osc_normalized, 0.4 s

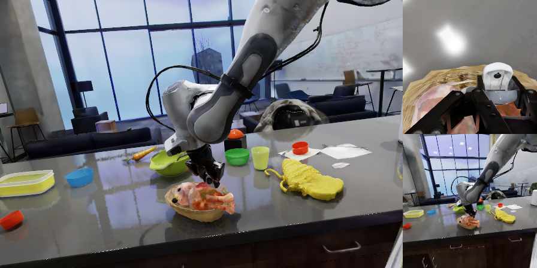R 530 32 79, 6 -34 -94, -98 -20 1, 32. Camera 27 492 425, 73 -64 -25, -67 -73 -11

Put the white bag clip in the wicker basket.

[-0.002, -0.001, -0.005, 0.000, 0.000, 0.000, 1.00]
